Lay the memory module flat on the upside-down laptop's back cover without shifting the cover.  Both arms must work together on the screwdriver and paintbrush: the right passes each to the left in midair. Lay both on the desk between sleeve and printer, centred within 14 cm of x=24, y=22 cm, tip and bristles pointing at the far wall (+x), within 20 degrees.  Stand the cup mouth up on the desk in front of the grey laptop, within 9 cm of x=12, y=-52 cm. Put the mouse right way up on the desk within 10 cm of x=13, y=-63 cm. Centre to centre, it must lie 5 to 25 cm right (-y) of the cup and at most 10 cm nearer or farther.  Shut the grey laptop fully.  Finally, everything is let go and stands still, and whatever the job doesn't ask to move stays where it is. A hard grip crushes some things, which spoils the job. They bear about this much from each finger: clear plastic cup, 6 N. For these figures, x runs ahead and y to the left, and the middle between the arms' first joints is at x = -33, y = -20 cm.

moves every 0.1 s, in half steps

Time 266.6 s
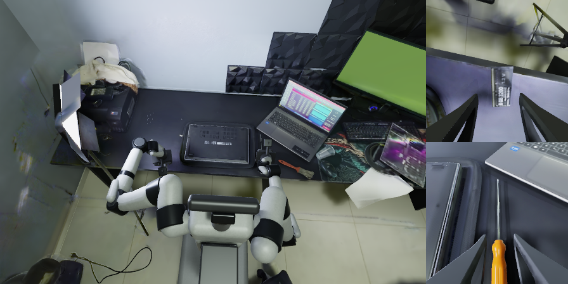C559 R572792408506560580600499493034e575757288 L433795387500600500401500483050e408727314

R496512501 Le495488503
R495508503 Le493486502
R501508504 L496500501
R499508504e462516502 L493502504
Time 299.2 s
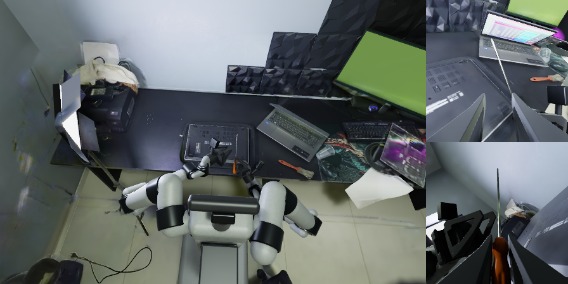C559 R529773387445455570519575563019e593738296 L521763395576520561564469430031e417734316

L511498497488480484500
L507500498491486487500
L506496500493486488500
L508496500491482487500
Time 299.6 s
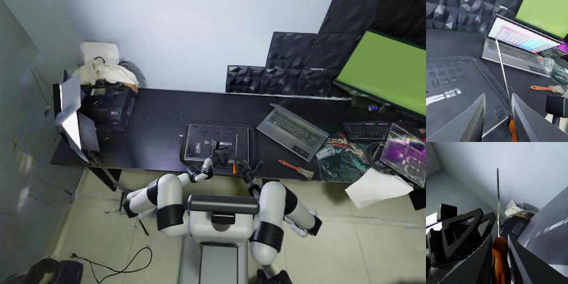C559 R529773387445455570519575563019e593738296 L522763395571518568569461439031e421740313

L511494499490478485500e534546470
L509494498493484488500e530542469
L507500496491486487500
L504500501491482487500
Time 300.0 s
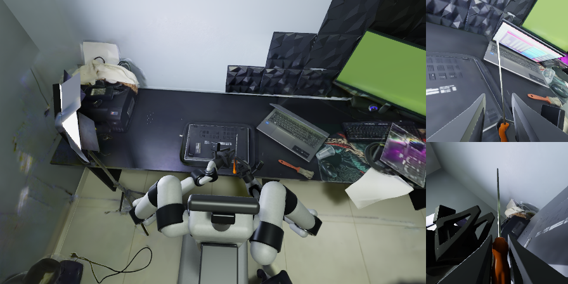C559 R529773387445455570519575563019e593738296 L524762394565516574571452448031e426747308

L506494502493482488500
L504498499494490492500e541540458
L502502499495496496500
hold
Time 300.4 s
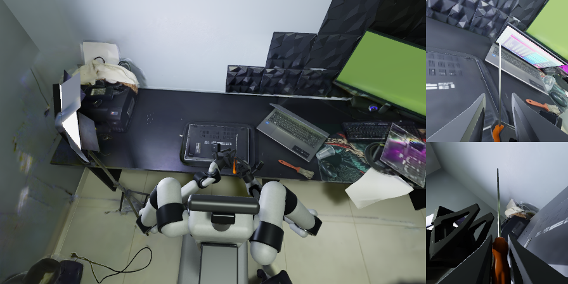C559 R529773387445455570519575563019e593738296 L525762393562516577572447454031e432753302

L499496502
hold
hold
hold
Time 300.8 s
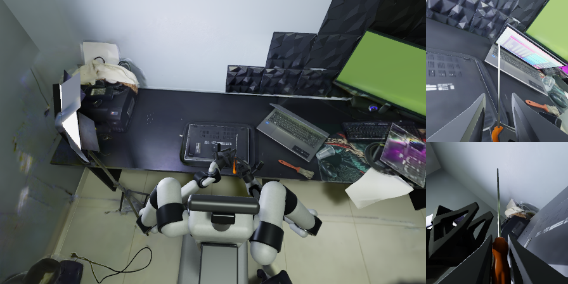C559 R529773387445455570519575563019e593738296 L525762393561516577571447454031e432753302

hold
hold
L506502508
L511502513499502502500
L513504514
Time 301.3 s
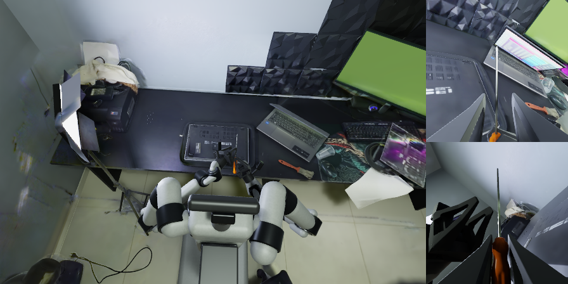C559 R529773387445455570519575563019e593738296 L527760395562515577571447454031e434754302

L511508513e530518490
L510510509498502501500e535524481
L513506504
L514506502
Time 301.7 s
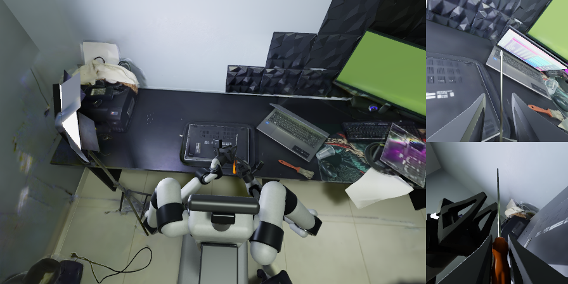C559 R529773387445455570519575563019e593738296 L527761398561517578572448455031e439757301

L513504504500504500500
L511510505e532518482
L511508505e540522476
L510508503
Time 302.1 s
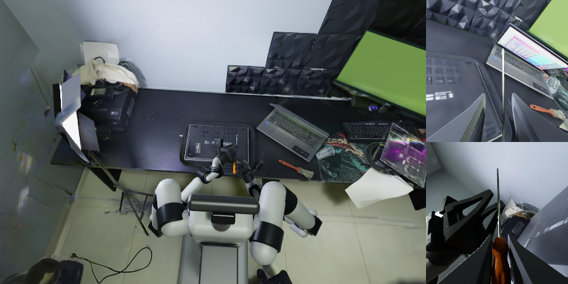C559 R529773387445455570519575563019e593738296 L529762399561518577573448454031e444759299

L512502501
L512502503
L513504506e535514485
L513508504e543516479
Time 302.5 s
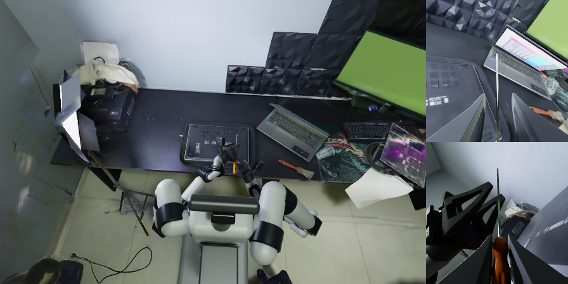C559 R529773387445455570519575563019e593738296 L531761401562517577572449453031e447760299

L510506503498502499500
L512506503
L509506505e529508492
L507506504e534510485
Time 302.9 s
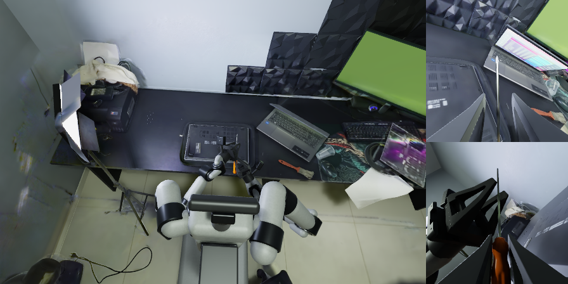C559 R529773387445455570519575563019e593738296 L532762402562517577572449453031e452762297

L507506498
L507506496
L505504497
L505504497
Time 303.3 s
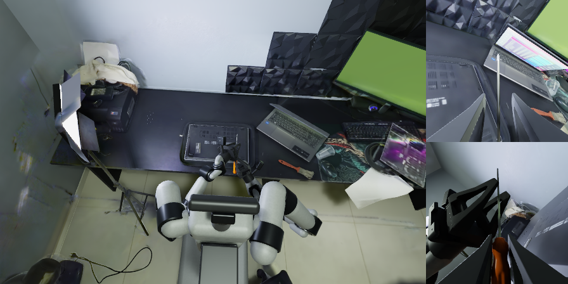C559 R529773387445455570519575563019e593738296 L532762402562517576572449453031e454763296

L505504497
L503502497
hold
hold
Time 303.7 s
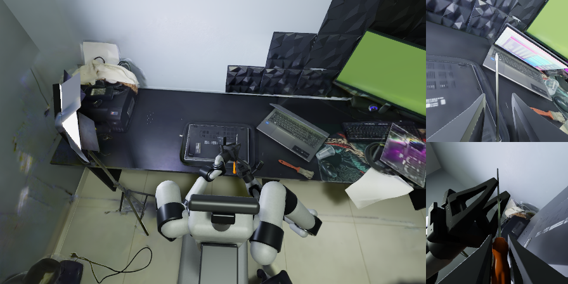C559 R529773387445455570519575563019e593738296 L532762402563517576572449453031e454763296

L501502498500500500469
L500500500500500500469
L500500500500500500484
hold
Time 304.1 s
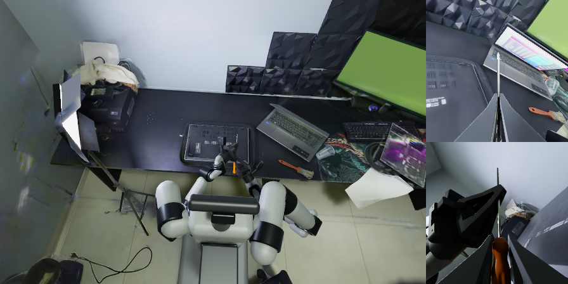C559 R529773387445455570519575563019e593738296 L532762402562517576572449453003e454763296

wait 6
R500502500500500500536
R500500500500500500536
R502502501500500500530
R500500500500500500510
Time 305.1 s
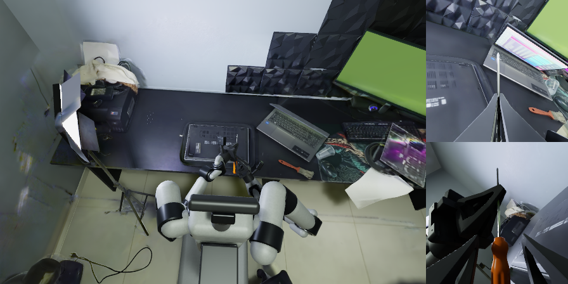C559 R529773387445455570519575563054e593738296 L532762402562517576572449453003e454763296

hold
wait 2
R509504490
R518510480
R544508471498498493500
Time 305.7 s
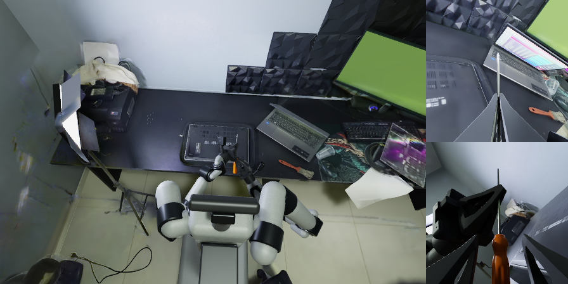C559 R532774385444455570519575563054e594736295 L532762402562517576572449453003e454763296

R562504466494496486500
R553500474496496486500
R551488483496496484500
R553474488495494482500
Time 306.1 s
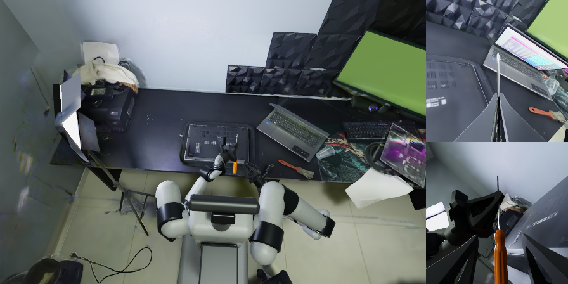C559 R542773381438463570525575562054e602726293 L532762402562517576572449453003e454763296

R567470492492492477500
R580466498487492471500
R584458499485492466500
R588450505488492463500
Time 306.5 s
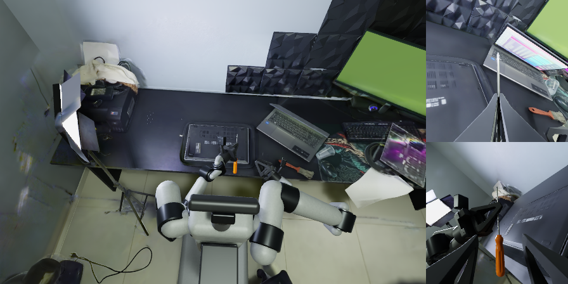C559 R558765380428482567536573558054e609705293 L532762402562517576572449453003e454763296

R590448507488492463500
R577456506489492466500
R571464508491492466500
R548476506495494476500
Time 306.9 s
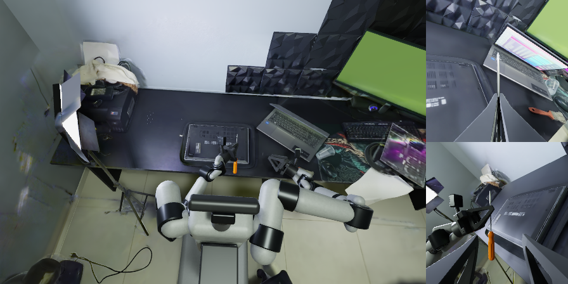C559 R572757382423503563548567556054e611687292 L532762402562517576572449453003e454763296

R555484505495494474500
R564492502492490469500
R576494503494488463500
R574494505497488462500
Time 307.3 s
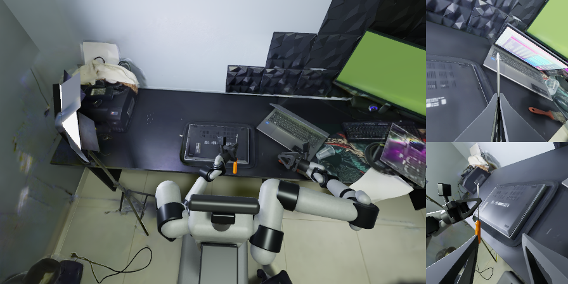C559 R585756383421524557559557557054e611680292 L532762402562517576572449453003e454763296

R563512499496486463500
R557522498495484465500
R553532497497484468500
R545540496499482468500
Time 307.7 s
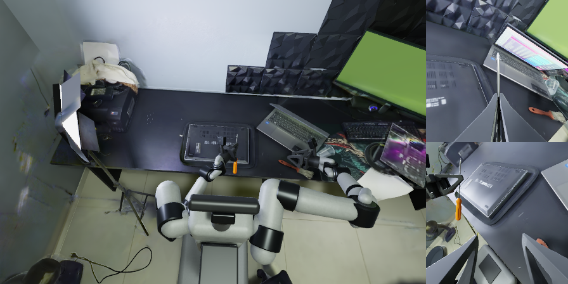C559 R598760383425545548565541563054e611680293 L532762402562517576572449453003e454763296

R542552493499482468500
R540560491498482470500
R538564492498482470500
R537564494498482470500
